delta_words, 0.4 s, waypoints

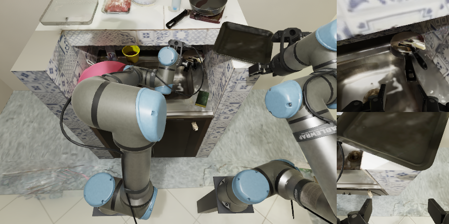R 367 506 490, -3 88 48, 100 0 5, 88. L 66 720 779, 22 71 67, 95 0 -31, 49. Camera 1085, 1 85 53, 100 -2 0

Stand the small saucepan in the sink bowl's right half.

L right 50 down 102 away 18 tipnear 4 cw 3 tipleft 2 close 1
